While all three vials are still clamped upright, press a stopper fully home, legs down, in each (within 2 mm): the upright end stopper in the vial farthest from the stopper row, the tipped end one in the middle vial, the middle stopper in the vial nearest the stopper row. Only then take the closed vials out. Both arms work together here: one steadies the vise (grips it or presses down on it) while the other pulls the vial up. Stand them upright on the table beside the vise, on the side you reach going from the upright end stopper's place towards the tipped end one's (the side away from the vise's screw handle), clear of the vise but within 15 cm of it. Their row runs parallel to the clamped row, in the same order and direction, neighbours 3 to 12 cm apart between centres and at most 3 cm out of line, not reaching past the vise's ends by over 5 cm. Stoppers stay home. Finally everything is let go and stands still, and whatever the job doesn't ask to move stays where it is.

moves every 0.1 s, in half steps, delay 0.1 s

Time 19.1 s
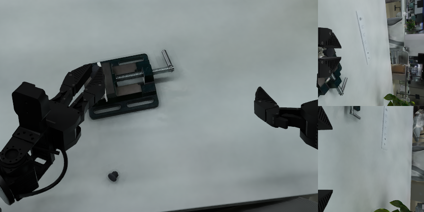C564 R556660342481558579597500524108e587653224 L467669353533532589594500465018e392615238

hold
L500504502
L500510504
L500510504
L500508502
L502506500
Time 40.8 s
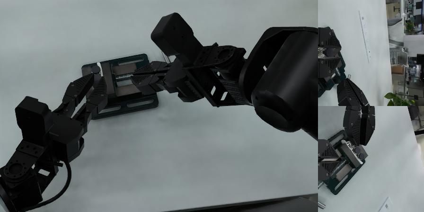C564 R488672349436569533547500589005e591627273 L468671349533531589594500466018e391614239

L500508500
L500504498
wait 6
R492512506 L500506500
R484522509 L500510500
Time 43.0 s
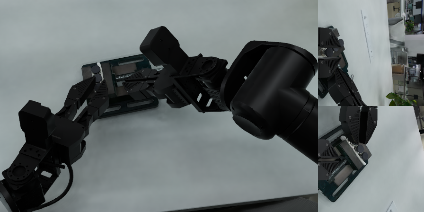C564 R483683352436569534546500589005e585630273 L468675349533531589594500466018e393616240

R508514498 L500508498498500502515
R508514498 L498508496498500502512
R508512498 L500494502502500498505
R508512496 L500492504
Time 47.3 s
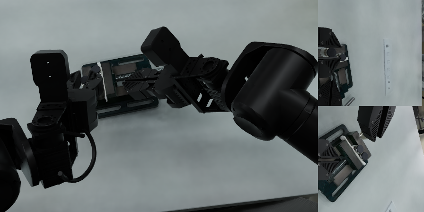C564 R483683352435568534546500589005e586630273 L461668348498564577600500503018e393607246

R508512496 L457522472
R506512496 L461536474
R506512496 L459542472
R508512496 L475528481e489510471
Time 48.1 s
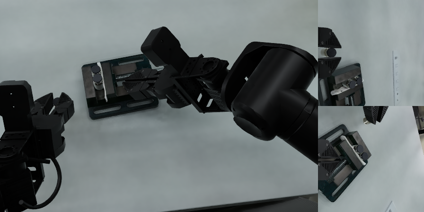C564 R483683352435568534546500589005e586630273 L447678341498564577600500503018e387608235

R508512496 L500520496
R506512496 L502516498
R506512496 L502514498
R508512496 L504514498
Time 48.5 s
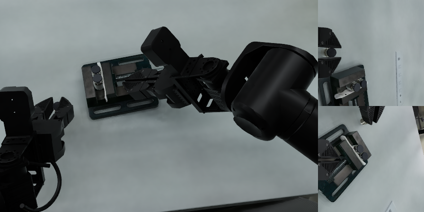C564 R483683352435568534546500589005e586630273 L447681341498564577600500503018e387610234

R508512496 L504516498
R506512496 L504514500
R506512496 L504508500
R508512496 L504502500
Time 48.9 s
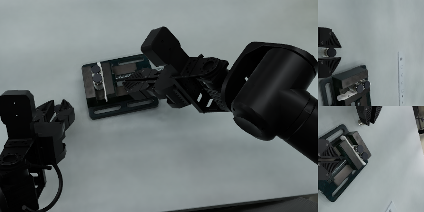C564 R483683352435568534546500589005e586630273 L447684340498564577600500503018e388611235

R508512496 L506500498
R506512496 L506500498
R506512496
R508512496
R508512496
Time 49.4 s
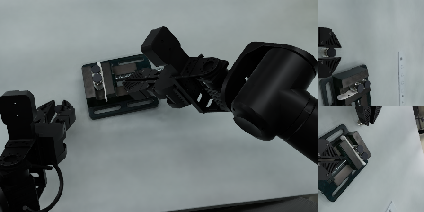C564 R483683352435568534546500589005e586630273 L447684340498564577600500503018e388611235

R506512496
R506512496
R508512496
R508512496
R506512496
R506512496
R508512496 L500500500500500500514
R508512496 L500500500500500500514
R506512496 L500500500500500500511
R506512496
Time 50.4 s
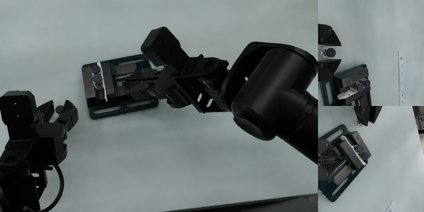C564 R483683352435568534546500589005e586630273 L447684340498564577600500503028e388611235

R508512496
R508512496
R506512496
R506512496 L500482504
R508512496 L502462508
R508512496 L513436523
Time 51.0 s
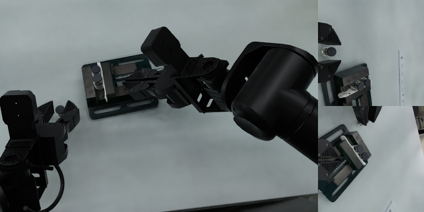C564 R483683352435568534546500589005e586630273 L448683340498565576600499503031e388610235

R506512496 L523424531
R506512496 L544440540
R508512496 L554464545
R508512496 L556482541
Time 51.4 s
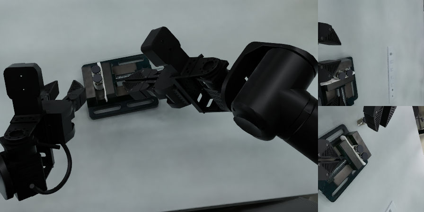C564 R483683352435568534546500589005e586630273 L454672346498564576600499503031e390608241

R506512496 L550496542
R506512496 L550512542
R508512496 L529512525e529526521
R508512496 L510518510e516522505
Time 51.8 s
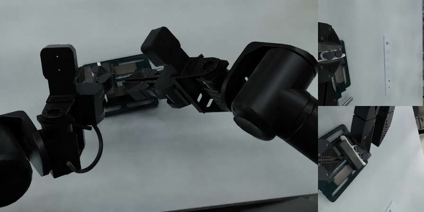C564 R483683352435568534546500589005e586630273 L466672354499564577600499502031e398612250

R506512496 L502528508
R506512496 L504528504
R508512496 L498522502
R508512496 L496514500
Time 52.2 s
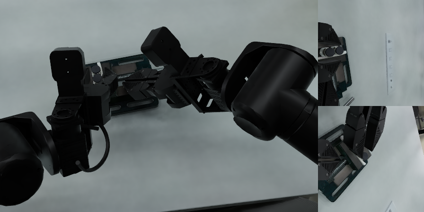C564 R483683352435568534546500589005e586630273 L467676355498564577600499503031e400615251

R506512496 L498508500
R506512496 L500504500500500500478
R508512496 L500502502500500500478
R508512496 L500502502500500500484
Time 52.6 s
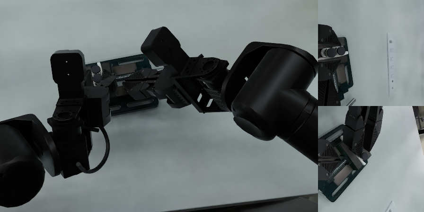C564 R483683352435568534546500589005e586630273 L467677355498564577600500503022e401616250

R506512496 L498502502500500500492
R506512496 L498502500500500500492
R506512496 L498502500498500500492
R506512496 L498498502
R506512496 L500496504
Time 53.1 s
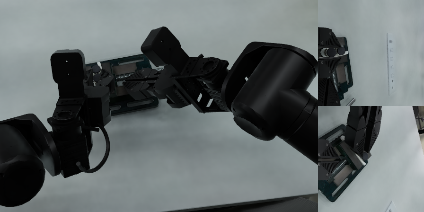C564 R483683352435568534546500589005e586630273 L467677355498564577600499503018e401615251

R506512496 L500488506
R506512496 L500482508
R506512496 L500476508
R506512496 L500470510
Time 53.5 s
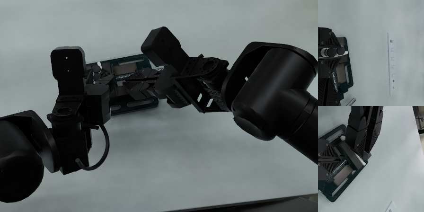C564 R483683352435568534546500589005e586630273 L467677355498566575600500502018e401615251

R506512496 L502464510
R506512496 L502462508
R506512496 L486460505
R506512496 L470460501
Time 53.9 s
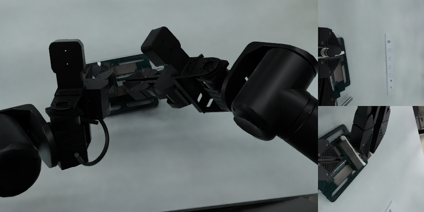C564 R483683352435568534546500589005e586630273 L466672356498566575600500503018e400613251

R506512496 L446474491
R506512496 L435488485e462492456
R506512496 L443496485e470498461
R506512496 L453518486
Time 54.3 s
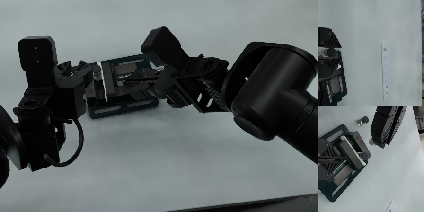C564 R483683352435568534546500589005e586630273 L456669354498565576600500503018e394610245

R506512496 L457532486
R506512496 L453540486
R506512496 L468526491
R506512496 L482524495
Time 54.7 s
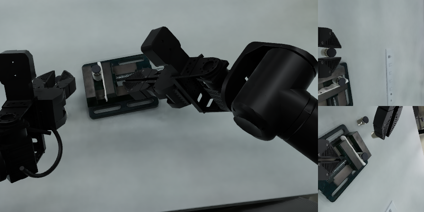C564 R483683352435568534546500589005e586630273 L447674352498565576600499503018e390610240

R506512496 L492526498
R506512496 L492530496
R506512496 L498524498
R506512496 L498518498
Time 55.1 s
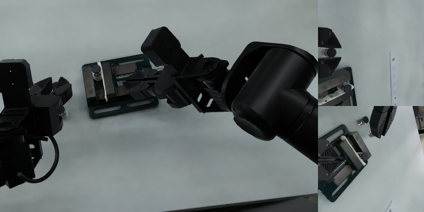C564 R483683352435568534546500589005e586630273 L445679351498565576600500503018e390612238

R506512496 L498512498
R506512496 L498512500
R506512496 L500512500
R506512496 L502514498
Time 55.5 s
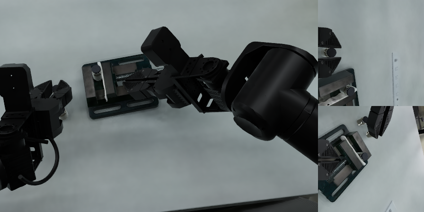C564 R483683352435568534546500589005e586630273 L445682351498565576600500503018e391613238

R506512496 L502510500
R506512496 L500504500
R506512496
R506512496
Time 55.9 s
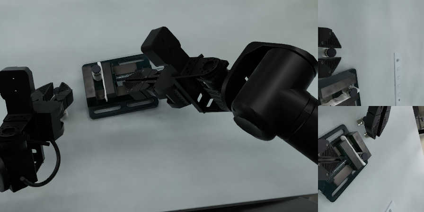C564 R483683352435568534546500589005e586630273 L445684351498565576600499503018e391614238

R506512496
R506512496
R506512496
R506512496
R506512496
R506512496
R506512496
R506512496
R506512496
R506512496
R506512496 L500500500500500500514
R506512496 L500500500500500500514
R506512496 L500500500500500500511
R506512496
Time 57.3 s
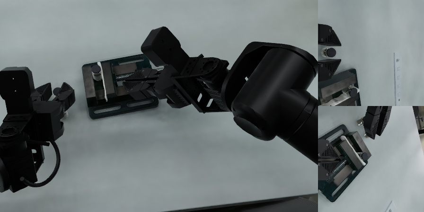C564 R483683352435568534546500589005e586630273 L445684351498565576600499503028e391613238

R506512496
R506512496
R506512496
R506512496 L502482504
R506512496 L504462506
R506512496 L517436519
